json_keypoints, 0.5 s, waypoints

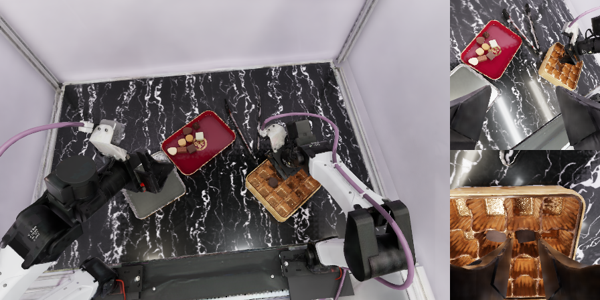R 284 -250 68, 34 23 -91, 58 -82 1, 37. L 234 105 331, 74 -54 -40, -41 -83 37, 87. Camera -19 -45 915, 41 -3 -91, -9 -100 -1
{"right": {"points": [243.2, -277.7, 177.6, 267.7, -226.9, 67.9, 300.4, -273.0, 68.5]}, "left": {"points": [145.5, 169.8, 378.5, 212.4, 60.3, 350.4, 256.1, 149.3, 310.7]}}

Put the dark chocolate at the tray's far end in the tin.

{"right": {"points": [241.7, -277.6, 189.1, 267.4, -229.1, 79.4, 296.7, -270.3, 79.7]}, "left": {"points": [145.5, 169.8, 378.4, 212.4, 60.3, 350.5, 256.2, 149.3, 310.7]}}
